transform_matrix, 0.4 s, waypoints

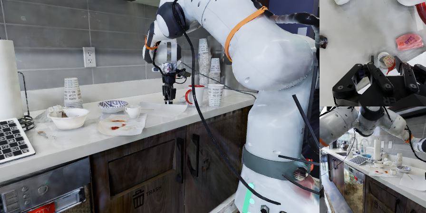R 670 -319 15, 1 -1 -100, -93 36 -1, 48. Camera -182 486 270, 74 -64 -23, -66 -75 0
matrix: -0.359 -0.933 0.007 0.670 -0.933 0.359 -0.009 -0.319 0.006 -0.010 -1.000 0.015; gripper: 0.048

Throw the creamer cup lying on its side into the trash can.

matrix: -0.367 -0.930 -0.002 0.669 -0.930 0.367 -0.002 -0.318 0.002 0.001 -1.000 0.014; gripper: 0.032
